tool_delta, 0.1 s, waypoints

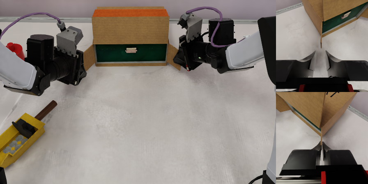R 127 643 730, -63 42 65, 71 -1 70, 3. L -175 656 685, 42 44 79, 88 -1 -47, 30. Camera 699, 1 74 67, 100 -1 0

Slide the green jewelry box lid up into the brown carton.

R500500500498500499497 L511501504499502502500
